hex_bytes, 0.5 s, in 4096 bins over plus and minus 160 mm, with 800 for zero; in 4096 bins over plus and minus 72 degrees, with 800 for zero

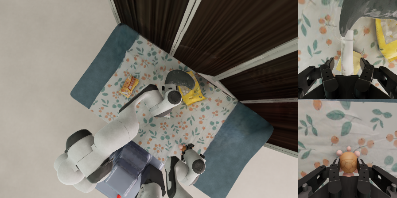R 255 1164 -312, 1 100 -1, -52 0 -85, 36. L 119 1093 41, 0 100 0, 100 0 3, 60. Camera 1217, 0 100 4, 100 0 0

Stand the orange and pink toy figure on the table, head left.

7EA8059118037FF7F6FFC7FD7FD7FB8008008004B4
